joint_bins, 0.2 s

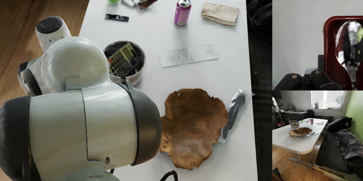R joints 24 33 22 -110 -22 143 45, 442 448 87, 3 1 -100, -25 97 1, 52. Camera 133 -4 959, 42 26 -87, 53 -85 1

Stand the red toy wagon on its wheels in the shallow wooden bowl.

113 106 130 99 137 137 113 33
